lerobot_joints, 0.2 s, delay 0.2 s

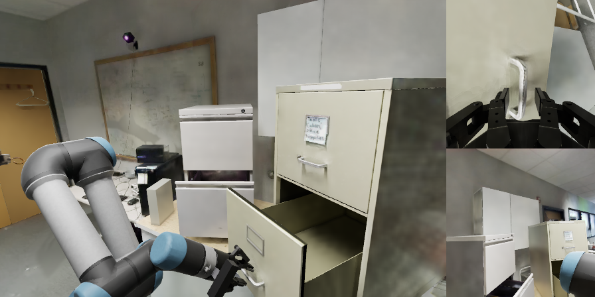R joints -274 -118 152 -150 -45 33, 288 -310 229, 69 -35 -64, -57 29 -77, 36. Camera -200 -565 749, 82 52 -24, 53 -85 -4
{"j1.pos": -273.8, "j2.pos": -117.5, "j3.pos": 152.3, "j4.pos": -149.8, "j5.pos": -45.1, "j6.pos": 33.2, "grip.pos": 42}

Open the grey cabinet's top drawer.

{"j1.pos": -277.0, "j2.pos": -124.5, "j3.pos": 151.3, "j4.pos": -138.5, "j5.pos": -44.0, "j6.pos": 28.6, "grip.pos": 42}
